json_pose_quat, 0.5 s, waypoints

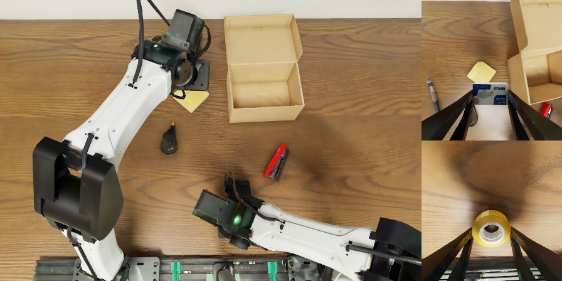R 118 -39 23, 9 -3 -100, 6 -100 3, 55. L 452 71 155, 42 -17 -89, -13 -98 12, 52. Camera 66 34 789, 33 -1 -94, -1 -100 0
{"right": {"position": [0.118, -0.039, 0.023], "rotation": [0.015, 0.998, 0.031, 0.045], "gripper": 0.055}, "left": {"position": [0.452, 0.071, 0.155], "rotation": [0.074, 0.971, -0.049, 0.222], "gripper": 0.052}}

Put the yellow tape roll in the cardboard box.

{"right": {"position": [0.124, -0.024, 0.060], "rotation": [-0.015, 0.998, 0.028, 0.057], "gripper": 0.014}, "left": {"position": [0.448, 0.067, 0.162], "rotation": [0.085, 0.969, -0.056, 0.226], "gripper": 0.011}}
